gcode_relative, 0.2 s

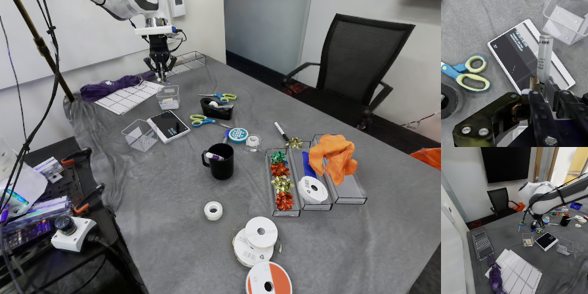R 570 151 191, -28 -42 -86, -82 57 -1, 13. Camera 265 -714 605, 40 62 -67, 81 -59 -6

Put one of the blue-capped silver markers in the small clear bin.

G91 G1 X-0.1 Y24.6 Z-2.9 A-0.8 B1.0 C1.3 S0.2
